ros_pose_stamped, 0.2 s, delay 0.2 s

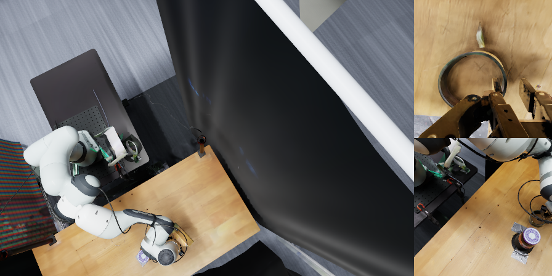R 696 276 36, 0 0 -100, 95 32 1, 28. Camera 535 555 1539, -19 10 -98, 46 89 0
pose: {position: {x: 0.6955, y: 0.2758, z: 0.0357}, orientation: {x: 0.581, y: 0.814, z: 0.003, w: 0.001}}
gripper: {position: 0.0283}

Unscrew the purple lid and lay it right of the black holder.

pose: {position: {x: 0.6865, y: 0.2522, z: 0.1447}, orientation: {x: 0.670, y: 0.743, z: -0.002, w: -0.001}}
gripper: {position: 0.0794}
